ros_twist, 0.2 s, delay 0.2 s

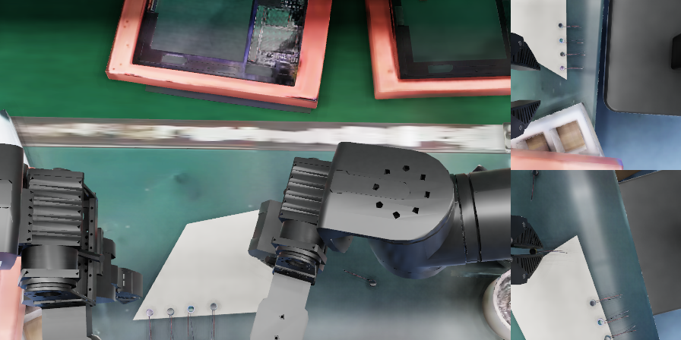R 304 -39 45, 1 0 -100, 25 97 0, 8. L 251 169 126, 0 0 -100, -7 100 0, 37. Camera 159 -3 869, 31 0 -95, 1 -100 0

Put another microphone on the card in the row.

right_twist: {linear: {x: -0.035, y: 0.002, z: -0.045}, angular: {x: 0.00, y: 0.00, z: 0.28}}
right_gripper: {position: 0.003}
left_twist: {linear: {x: 0.000, y: 0.000, z: 0.000}, angular: {x: 0.00, y: 0.00, z: 0.00}}
left_gripper: {position: 0.038}
